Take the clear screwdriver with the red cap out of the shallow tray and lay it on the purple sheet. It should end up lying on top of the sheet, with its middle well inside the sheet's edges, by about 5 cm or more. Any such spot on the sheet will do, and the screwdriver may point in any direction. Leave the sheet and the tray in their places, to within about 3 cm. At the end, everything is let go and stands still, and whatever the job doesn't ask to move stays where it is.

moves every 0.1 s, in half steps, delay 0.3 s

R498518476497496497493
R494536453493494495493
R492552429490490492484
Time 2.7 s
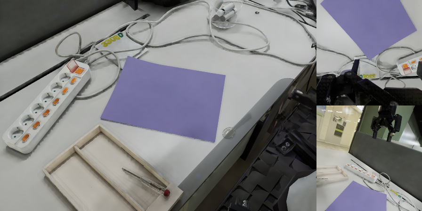C551 R497575377495598519421507440088e583473287

R492562416488490491490
R494564413486490493491
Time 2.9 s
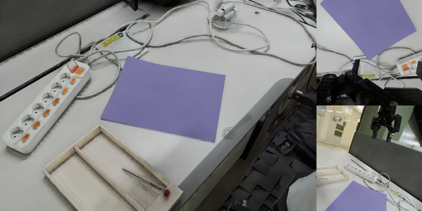C551 R496576376495598518421507439084e583473287

R496546435489494496500
R498546435489496496490
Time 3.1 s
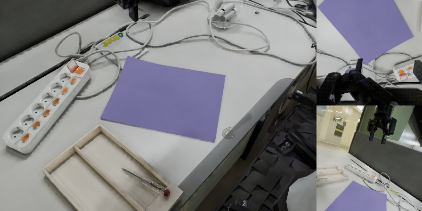C551 R496580372497599516423508436075e583473287

R497548433489494494490
R494558423489494494491
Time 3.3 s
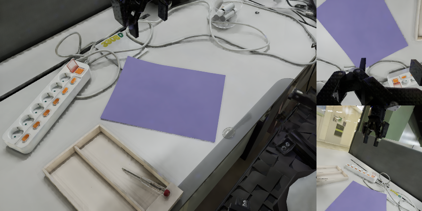C551 R495584365499599513425508434070e582473288

R496546437491494495500
R496550437491496497489
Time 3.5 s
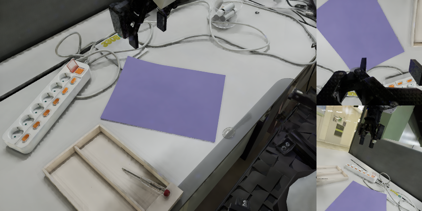C551 R495587362500599511427507432065e581473288

R494552436491494497489
R493560427489494496490
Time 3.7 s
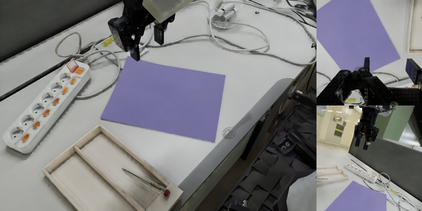C551 R494591356502600508429507430060e580473289

R493550442491496497500
R494552440491496497490
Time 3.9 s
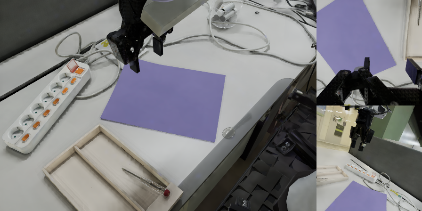C551 R494594352504600506430507429056e579473289

R493556438491494497489
R492564429489494496491
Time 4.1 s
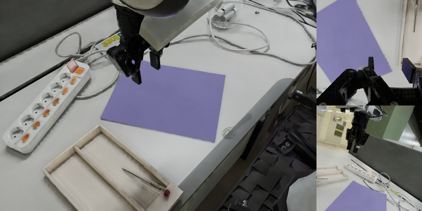C551 R494598347506600503432506427049e578473290

R493552442491496497500
R495554443491496497491
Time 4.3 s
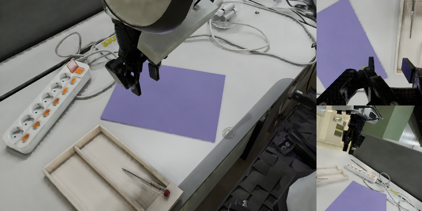C551 R493602343507600501433506426044e576473291

R495558443491496497491
R495566432489494496493
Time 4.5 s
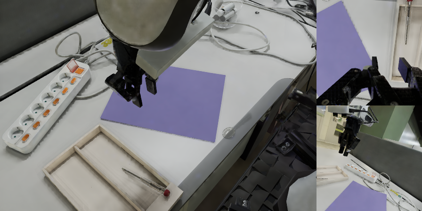C551 R493606338509600499435505424039e574473293

R495554445491496497500
R497558445491494497500
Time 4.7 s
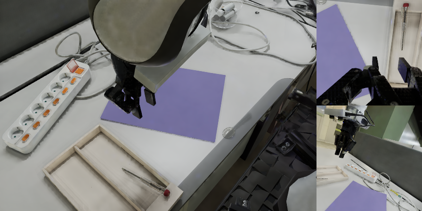C551 R493610335511599497437504423034e571473294

R497564445491494497500
R497572439489494494500
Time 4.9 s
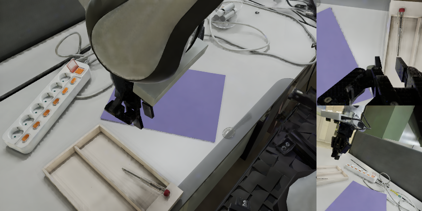C551 R492614330512599495439504421030e569474296

R497558450491496497500
R499558457492498497500
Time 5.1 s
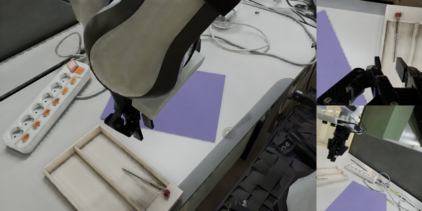C551 R492618327514599493440503420031e565474298

R498552465494500498500
R498548470
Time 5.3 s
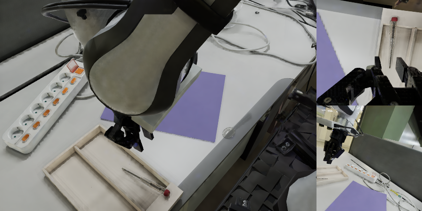C551 R492623323516598491442502418031e562475300

R498544471496500499500
R497534478
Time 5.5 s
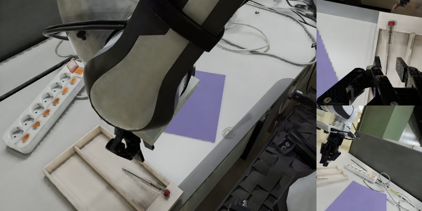C551 R493627320517598490444501417031e558476302

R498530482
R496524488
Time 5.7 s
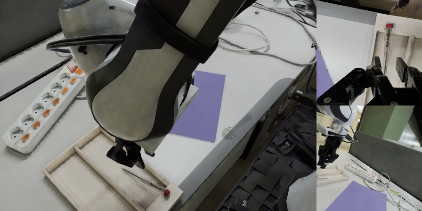C551 R493631318518598488444500417031e555477303

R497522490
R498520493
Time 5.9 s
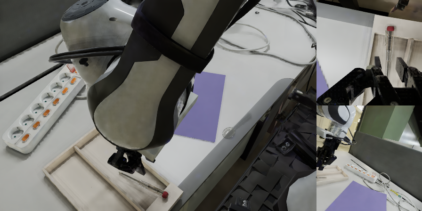C551 R493633316518597488445500417031e553478305

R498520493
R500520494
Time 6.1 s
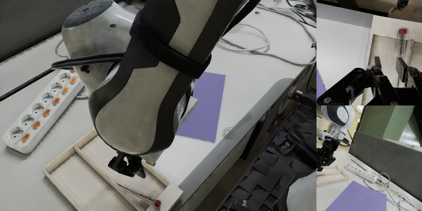C551 R493635315518597487444499417031e552479305

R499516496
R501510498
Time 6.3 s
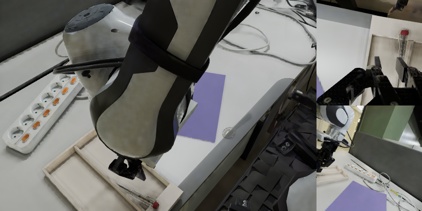C551 R493637315518597487444499417031e550479306

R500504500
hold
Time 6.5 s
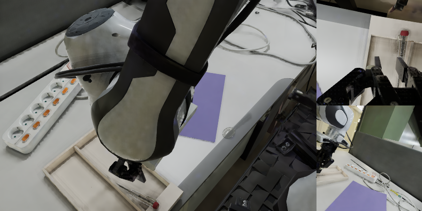C551 R493638314518597486444499417031e549480307

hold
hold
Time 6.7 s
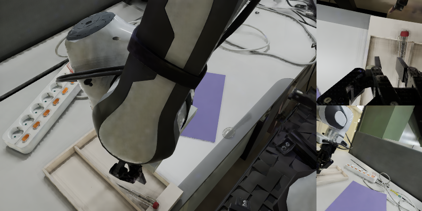C551 R493639314518597486444499417031e549480307

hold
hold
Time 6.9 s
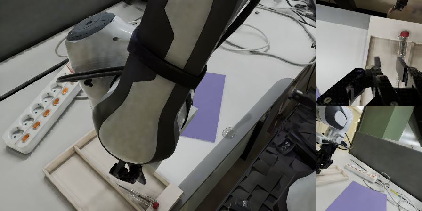C551 R493639314518597486444499417031e549480307

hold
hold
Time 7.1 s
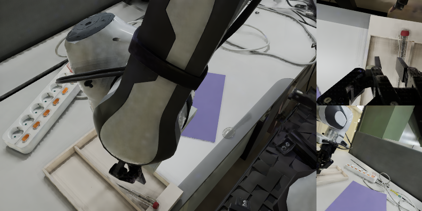C551 R493639314518597487444499417031e548480307

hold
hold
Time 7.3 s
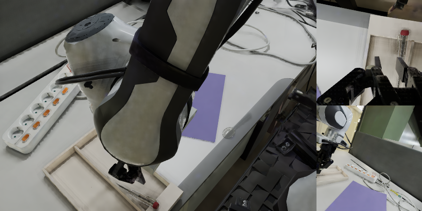C551 R493639314518598487444500417031e548480307

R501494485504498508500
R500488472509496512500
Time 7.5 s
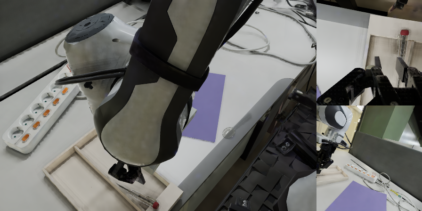C551 R493639314518598488444500417031e548480307

R499484461510496514500
R502478460510496514500
R503478474509498512500
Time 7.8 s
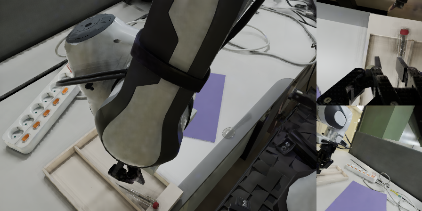C551 R492639314516598488444499417031e549480307

R506482483507498509500
R507488488505498508500
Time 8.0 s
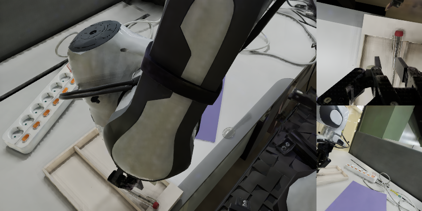C551 R492639310513599490445499417031e549480305

R505492487506498507500
R504496484506498507500
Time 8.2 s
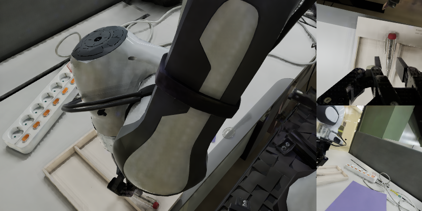C551 R492638308510599492446499416031e551479303

R502496482506498507500
R502494484506500507500
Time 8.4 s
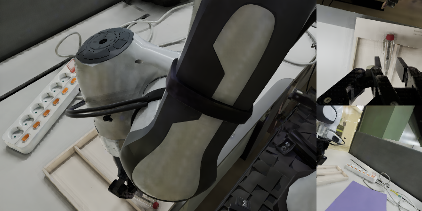C551 R492638307508599494446499416031e551478302

R503494491504500506500
R503492497
